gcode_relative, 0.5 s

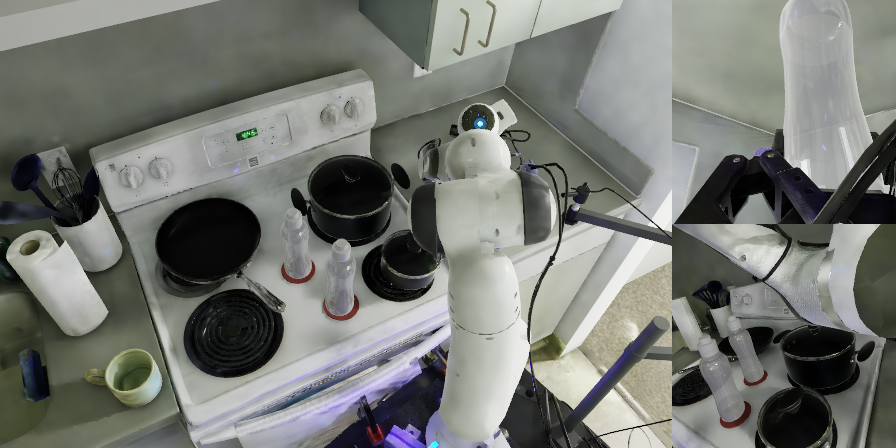R 476 -502 183, 36 -60 -71, 84 53 -2, 67. Camera -173 477 1147, 51 -39 -76, -61 -79 0

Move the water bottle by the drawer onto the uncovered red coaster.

G91 G1 X-68.7 Y12.7 Z6.4 A1.7 B-0.2 C-9.2 S28.1
